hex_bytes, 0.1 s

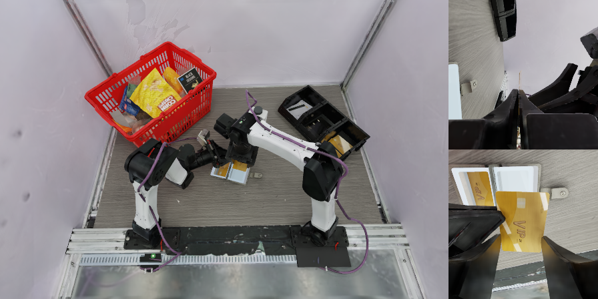R 37 826 423, 8 97 24, 95 0 -31, 53. L 11 840 464, 91 2 40, 1 -100 3, 0. Camera 952, -3 86 50, 100 3 0

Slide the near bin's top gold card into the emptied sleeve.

80080080080080080071F7FA800802800800800FFF
